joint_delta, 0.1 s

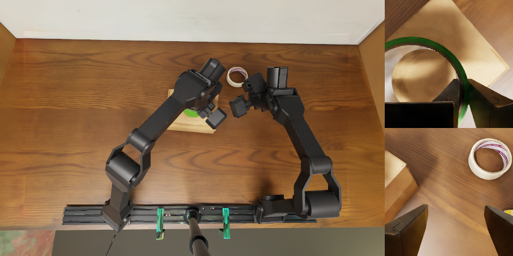R joints 2 91 67 -31 -13 -22, 404 -195 150, 54 25 -80, 46 -89 4, 50. L joints -38 116 109 -67 3 8, 348 -33 162, 18 -19 -96, -73 -68 0, 6. Camera 23 38 895, 33 -5 -94, -2 -100 4

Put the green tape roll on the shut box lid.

R490496488517485478499 L509503468536502508494
